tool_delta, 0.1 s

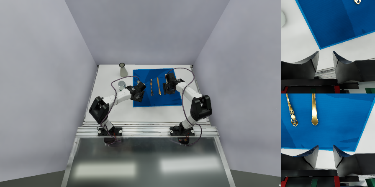R 244 872 509, -4 92 38, 99 0 11, 44. L -32 867 438, 12 91 40, 96 1 -29, 43. Camera 972, 0 86 50, 100 0 0

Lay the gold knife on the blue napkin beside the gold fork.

R486505487502504497501 L500500500500500500501
